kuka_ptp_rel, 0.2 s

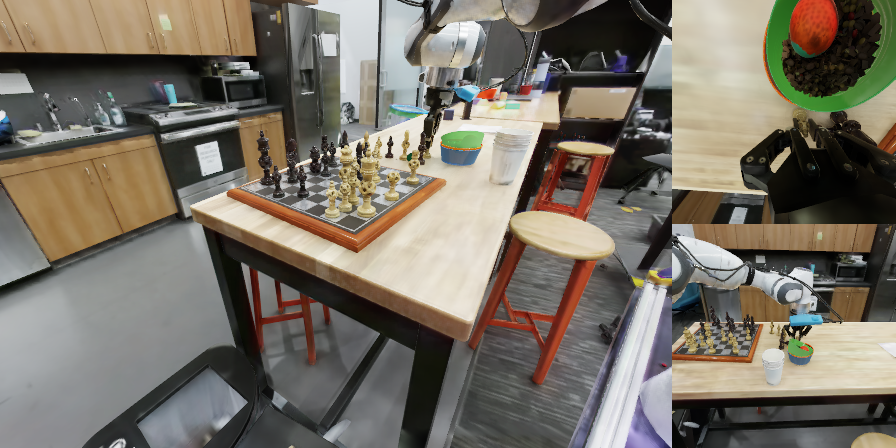R joints -12 49 -35 -69 34 114 -67, 644 -416 44, 8 2 -100, -31 95 0, 24. Camera 156 423 273, 65 -58 -49, -68 -74 -2

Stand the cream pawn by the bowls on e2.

PTP_REL {A1 0.16, A2 -0.38, A3 -0.12, A4 -0.32, A5 -0.11, A6 -0.09, A7 -0.01}
GRIP(0.0)
